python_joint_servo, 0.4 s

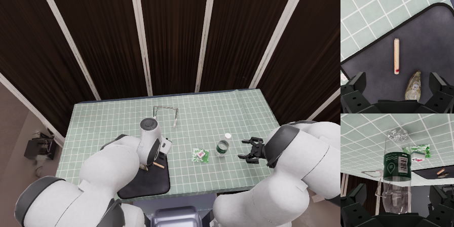R joints -13 3 -35 -152 59 107 -20, 338 -355 146, 38 78 -50, -90 44 1, 85. L joints -7 -19 -21 -165 -12 146 55, 312 105 133, -1 0 -100, -90 44 1, 85. Camera -85 20 1101, 57 0 -82, -2 -100 -2
right.servo_j([-0.229, 0.053, -0.605, -2.648, 1.027, 1.866, -0.356])
right.gripper.move(0.085)
left.servo_j([-0.116, -0.329, -0.362, -2.880, -0.215, 2.555, 0.958])
left.gripper.move(0.085)

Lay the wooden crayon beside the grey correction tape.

left.servo_j([-0.114, -0.326, -0.361, -2.874, -0.213, 2.555, 0.959])
